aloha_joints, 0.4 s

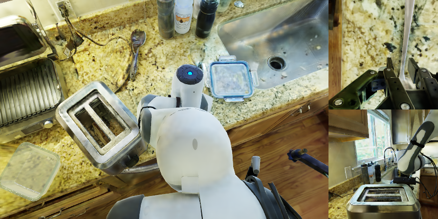R joints -2 16 -12 -133 8 150 55, 503 -135 20, 1 0 -100, 97 23 1, 28. Camera 216 6 883, 37 -10 -92, -26 -97 0
[-0.036, 0.279, -0.217, -2.330, 0.139, 2.621, 0.967, 0.32]

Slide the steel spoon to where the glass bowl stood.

[-0.034, 0.283, -0.218, -2.324, 0.137, 2.609, 0.977, 0.32]
